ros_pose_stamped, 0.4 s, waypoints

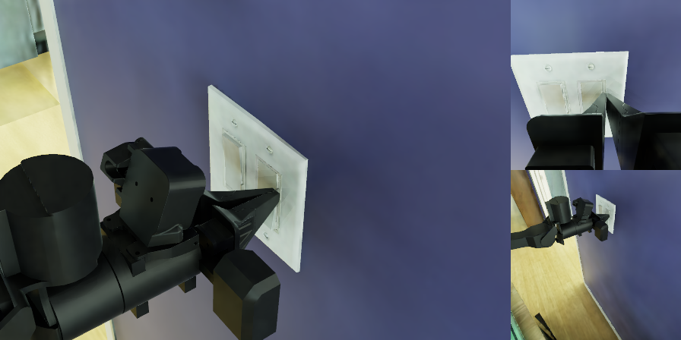R 586 -176 379, 98 -21 -4, -21 -98 -1, 0. Camera 255 -443 769, 59 49 -64, 65 -76 1
pose: {position: {x: 0.5857, y: -0.1764, z: 0.3793}, orientation: {x: 0.715, y: -0.081, z: 0.691, w: 0.071}}
gripper: {position: 0.0000}

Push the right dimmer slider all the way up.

pose: {position: {x: 0.5864, y: -0.1772, z: 0.3924}, orientation: {x: 0.717, y: -0.077, z: 0.690, w: 0.072}}
